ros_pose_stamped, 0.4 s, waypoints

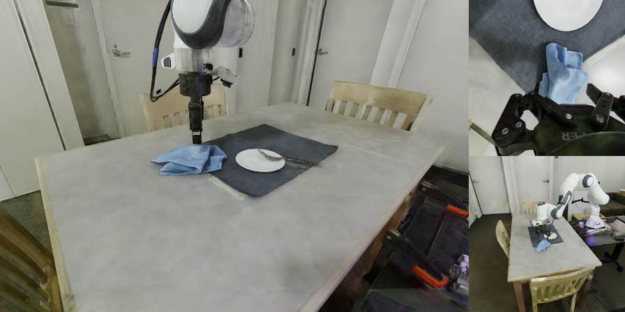R 644 224 80, -3 -1 -100, -82 57 2, 88. Camera 160 525 314, 66 -59 -45, -65 -76 3
pose: {position: {x: 0.6445, y: 0.2236, z: 0.0795}, orientation: {x: 0.462, y: -0.887, z: -0.002, w: 0.014}}
gripper: {position: 0.0880}

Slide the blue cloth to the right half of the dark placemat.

pose: {position: {x: 0.6476, y: 0.2229, z: 0.0576}, orientation: {x: 0.453, y: -0.891, z: -0.001, w: 0.004}}
